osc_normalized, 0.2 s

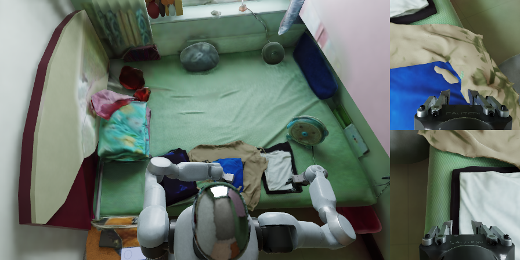R 291 -552 62, -1 18 -98, 100 5 0, 38. L 293 -174 58, -16 -42 -89, -94 35 0, 35. Camera -23 49 1462, 49 1 -87, -2 -100 -2

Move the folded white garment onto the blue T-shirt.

[0.000, 0.000, 0.000, 0.000, 0.000, 0.000, 0.27, 0.002, 0.073, 0.213, -0.002, -0.002, 0.003, 0.22]
